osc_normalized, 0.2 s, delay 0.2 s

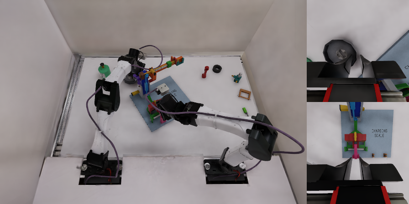R 246 -6 137, 62 36 -70, 51 -86 1, 23. L 550 145 31, 46 -19 -87, -37 -93 0, 30. Camera -169 41 950, 50 1 -87, -1 -100 -1

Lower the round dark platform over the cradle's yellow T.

[0.000, 0.000, 0.000, 0.000, 0.000, 0.000, 0.51, -0.001, -0.004, -0.008, 0.000, 0.005, 0.002, 0.46]
